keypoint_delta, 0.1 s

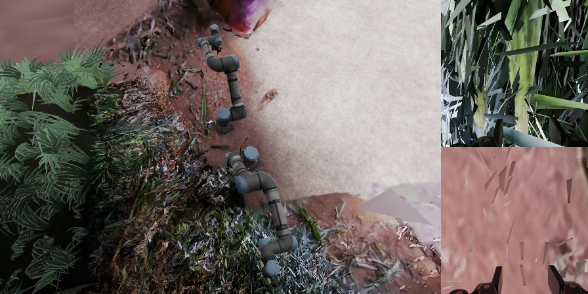R -55 1842 1817, 0 100 -1, -100 0 2, 51. L 294 1695 -173, 4 98 -17, -97 0 -23, 51. Camera 1993, 0 92 39, 100 0 0

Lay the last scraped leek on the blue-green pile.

R500500500496500500505500500 L469449588503501503494501501
